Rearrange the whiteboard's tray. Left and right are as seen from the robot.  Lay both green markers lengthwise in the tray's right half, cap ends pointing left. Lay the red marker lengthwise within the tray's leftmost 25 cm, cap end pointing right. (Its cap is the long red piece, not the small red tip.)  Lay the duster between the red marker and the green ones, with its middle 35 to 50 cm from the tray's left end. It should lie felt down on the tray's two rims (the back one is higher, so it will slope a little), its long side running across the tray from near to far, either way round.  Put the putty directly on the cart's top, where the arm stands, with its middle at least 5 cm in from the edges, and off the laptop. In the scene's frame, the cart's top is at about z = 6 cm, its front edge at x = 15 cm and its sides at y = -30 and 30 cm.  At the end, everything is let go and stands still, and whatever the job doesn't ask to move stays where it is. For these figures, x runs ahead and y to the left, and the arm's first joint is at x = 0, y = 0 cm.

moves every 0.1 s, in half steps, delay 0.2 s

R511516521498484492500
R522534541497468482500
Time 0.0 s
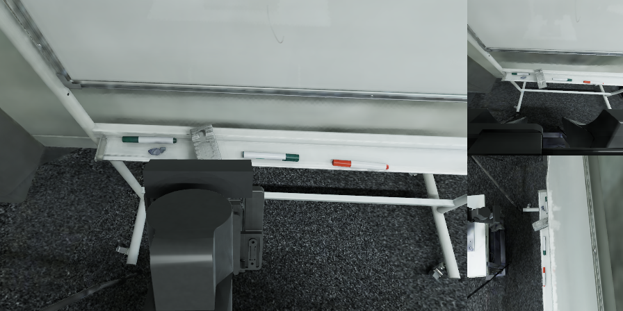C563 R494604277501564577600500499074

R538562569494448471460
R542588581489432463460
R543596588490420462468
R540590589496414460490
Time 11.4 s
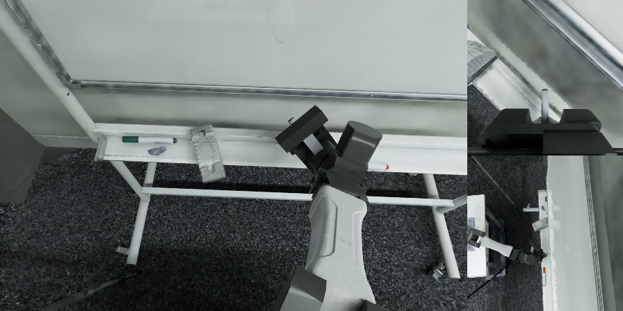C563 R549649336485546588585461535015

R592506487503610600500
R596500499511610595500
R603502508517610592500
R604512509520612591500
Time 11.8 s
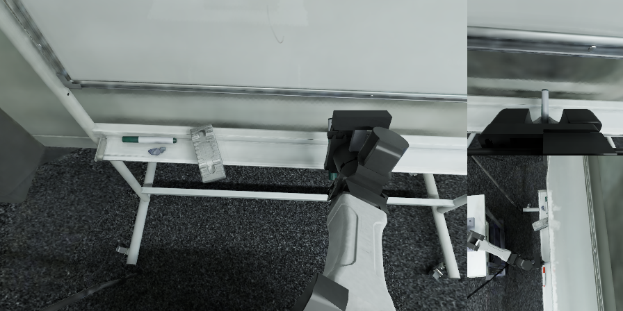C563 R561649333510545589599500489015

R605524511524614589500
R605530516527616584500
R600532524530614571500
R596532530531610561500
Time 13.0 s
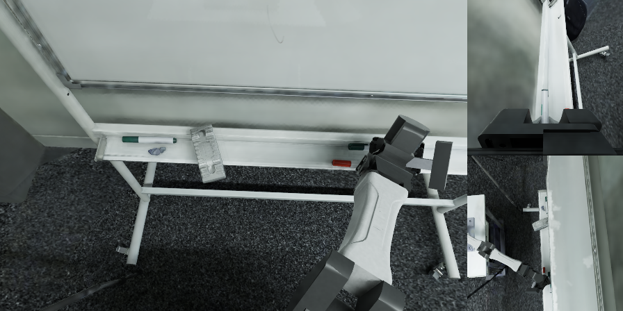C563 R594662337565560547498563422015

R500516507
R500516507
R499520506502502501513
R497524505501500503513
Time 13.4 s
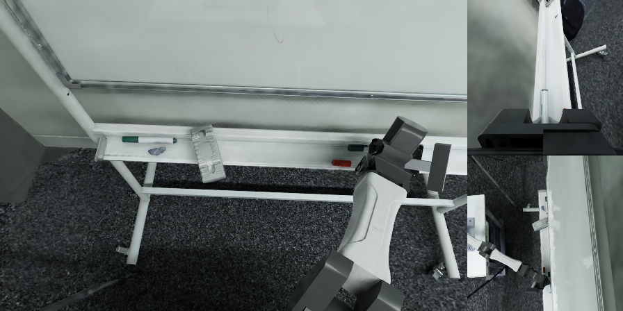C563 R594662337566560546497563423015

R496524502501500503509
R497516505
R497504505
R499496506
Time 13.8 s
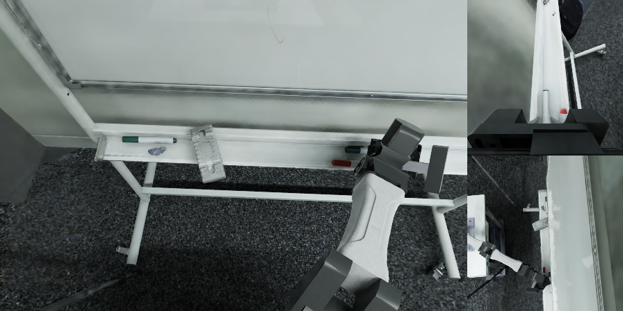C563 R594665337565561545496563422026

R499492506
R498494503
R498496503
R496498502
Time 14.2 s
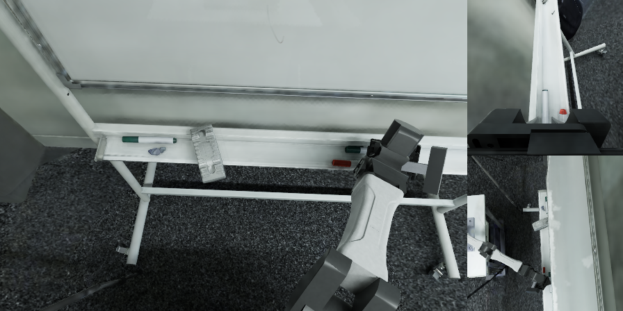C563 R594666337565560546496563423027

R497498501
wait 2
R501436505509500493500
R506374510516500489500
R505352508517500487500
R505330508520500486500
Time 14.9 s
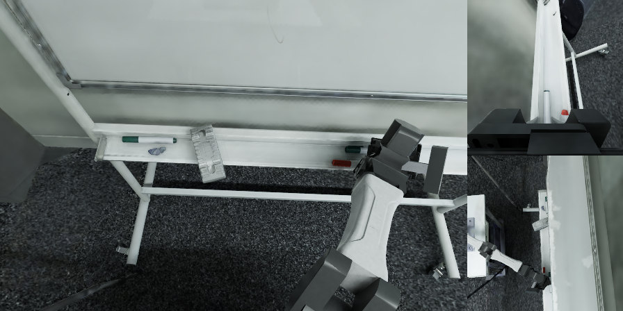C563 R595664338566559547496565424027

R493356503517496487500
R483398497511492490500
R457428491504482489500
R435440487501474487500
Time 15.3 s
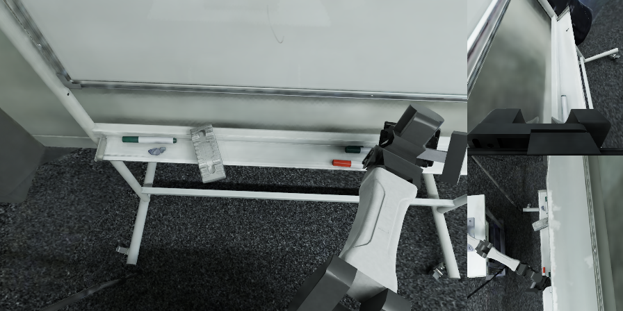C563 R596646340569550552500571430027

R410462483495462485540
R393474485492454481540
R372460480491444472533
R357446478491438464511
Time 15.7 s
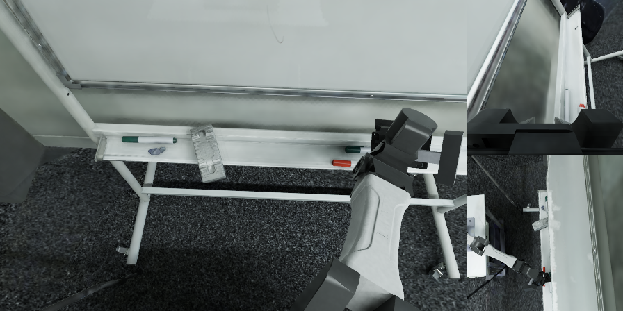C563 R587644338565546560512572432052

R339444474488430458500
R327444474489426452500
R322458471486422445500
R320474467484422441500
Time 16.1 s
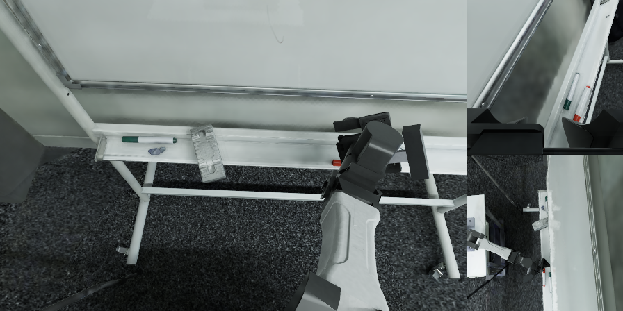C563 R565641335550540577542566438073

R322482463484422437500
R325480461486424433500
R330474461493424430500
R333470461499424427500
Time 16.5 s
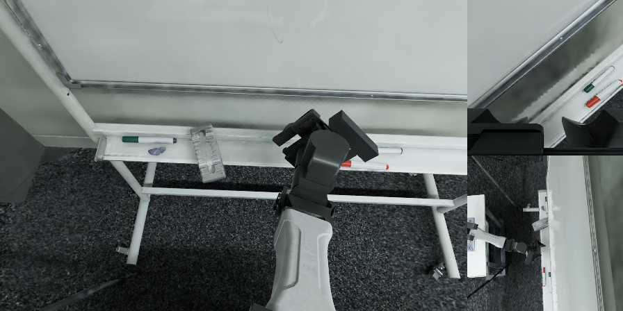C563 R531640331522537590582543462073

R335492460499422427500
R335518460499424427500
R360528489500436437500
R386524516501448447500
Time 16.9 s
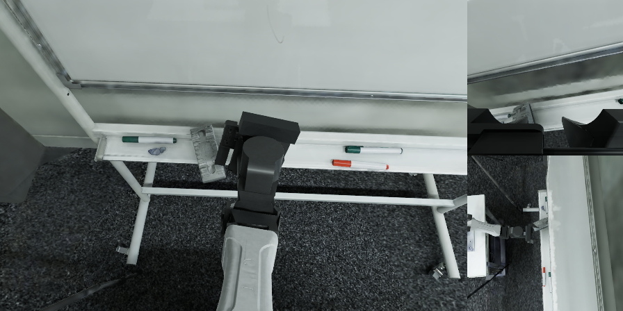C563 R502640328495536593599512500073

R439518536503468464500
R476522544500484477500
R496522535497494486500
R500516531496498491500
